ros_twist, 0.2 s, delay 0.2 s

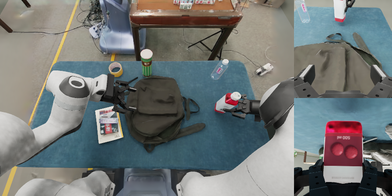R 409 -449 105, 27 85 -46, -95 31 0, 48. L 382 48 251, 2 -82 -58, -100 -3 0, 85. Camera 130 -28 851, 40 3 -92, 1 -100 -2

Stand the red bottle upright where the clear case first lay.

right_twist: {linear: {x: -0.002, y: -0.006, z: -0.034}, angular: {x: -0.01, y: 0.00, z: -0.02}}
right_gripper: {position: 0.008}
left_twist: {linear: {x: 0.000, y: 0.000, z: 0.000}, angular: {x: 0.00, y: 0.00, z: 0.00}}
left_gripper: {position: 0.085}
